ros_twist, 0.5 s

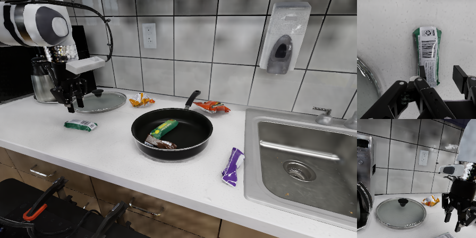R 436 221 92, 1 3 -100, -99 -10 -1, 43. Camera 9 -335 362, 83 30 -47, 34 -94 1

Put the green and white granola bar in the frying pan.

twist: {linear: {x: 0.001, y: 0.013, z: -0.001}, angular: {x: -0.01, y: 0.00, z: 0.01}}
gripper: {position: 0.042}
